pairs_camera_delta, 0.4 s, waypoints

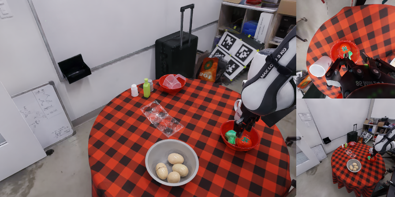R 376 134 766, 6 79 62, -84 37 -39, 55. Camera 721, -4 -78 -63

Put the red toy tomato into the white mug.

position x=+38 y=-20 z=+14 rotation rx=+0.3 ry=-3.7 rz=-1.8 grip=+1
